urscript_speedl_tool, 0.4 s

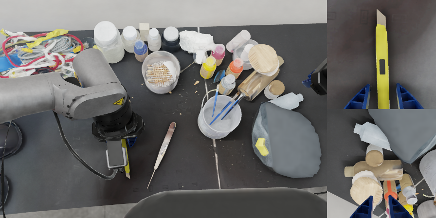R 309 680 231, -14 98 11, -72 -3 -69, 17. L -105 872 117, 5 95 -31, -99 0 -17, 29. Camera 885, 0 97 23, 100 0 0

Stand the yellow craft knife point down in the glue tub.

speedl(in_tool([0.000, 0.000, 0.000, 0.00, 0.00, 0.00]), a=5) # right
rq_move(212) # right
speedl(in_tool([0.020, -0.012, -0.063, 0.05, -0.13, 0.18]), a=5) # left
rq_move(255) # left
